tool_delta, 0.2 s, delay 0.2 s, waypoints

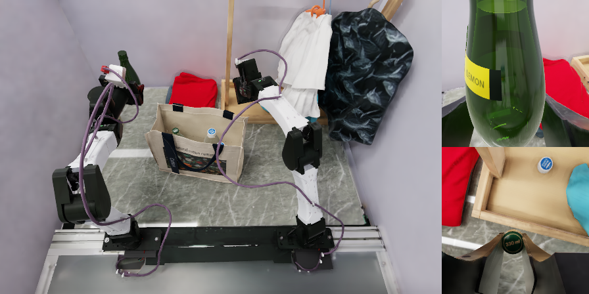R 105 797 708, -13 73 67, 97 -6 25, 25. L -306 669 655, 20 -1 98, 98 3 -20, 69. Camera 970, 2 86 51, 100 -2 0

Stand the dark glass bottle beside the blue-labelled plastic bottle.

R504542621464520541475 L417443538530512499459
